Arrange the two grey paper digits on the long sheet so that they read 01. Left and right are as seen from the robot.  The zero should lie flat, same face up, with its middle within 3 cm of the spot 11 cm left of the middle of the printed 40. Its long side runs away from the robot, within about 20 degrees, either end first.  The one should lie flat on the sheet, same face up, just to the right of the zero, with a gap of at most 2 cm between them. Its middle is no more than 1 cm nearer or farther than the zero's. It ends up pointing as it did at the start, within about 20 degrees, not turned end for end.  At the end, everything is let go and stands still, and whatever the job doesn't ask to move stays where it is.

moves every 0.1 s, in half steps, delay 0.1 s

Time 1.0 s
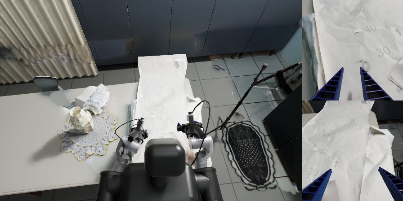C557 R551795399484558580599503517104e564790295 L479814393525569568593502464038e435790295

L541526486493504503500e480490525
L519514493e468490522
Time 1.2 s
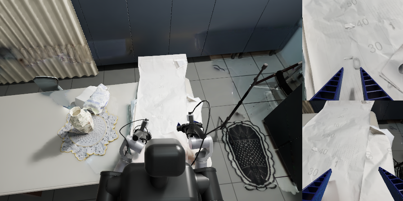C557 R551795399484558580599503517104e564790295 L485817390525573563592501462038e435790298

L504504499
L504500501
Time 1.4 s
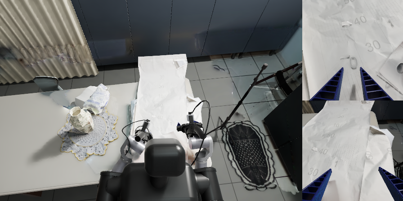C557 R551795399484558580599503517104e564790295 L485818390525573563592502461038e433789299

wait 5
L505512507
L508524513500502498500
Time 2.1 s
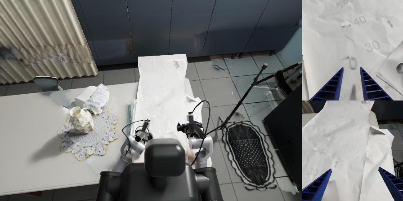C557 R551795399484558580599503517104e564790295 L486819391525573563592502461038e433789299

L510530514e481492517
L508530515e476490523
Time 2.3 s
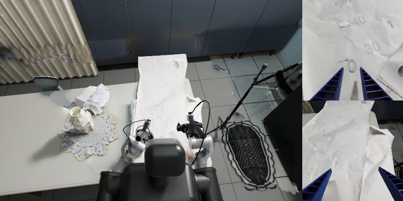C557 R551795399484558580599503517104e564790295 L487822392527573563592501461038e432789301

L506524511
L503522505
